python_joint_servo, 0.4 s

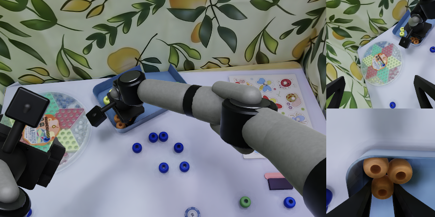R joints -53 -10 -73 -48 -21 25 -66, 493 89 23, 0 0 -100, 90 43 0, 26. L joints -145 106 -126 -141 74 44 9, 282 239 368, 80 -2 -59, -34 -83 -43, 89. Camera 12 48 827, 53 -7 -85, -13 -99 0
right.servo_j([-0.924, -0.180, -1.273, -0.831, -0.369, 0.433, -1.158])
right.gripper.move(0.026)
left.servo_j([-2.534, 1.842, -2.198, -2.461, 1.288, 0.776, 0.159])
left.gripper.move(0.089)

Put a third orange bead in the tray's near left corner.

right.servo_j([-0.923, -0.191, -1.268, -0.819, -0.372, 0.438, -1.160])
right.gripper.move(0.041)
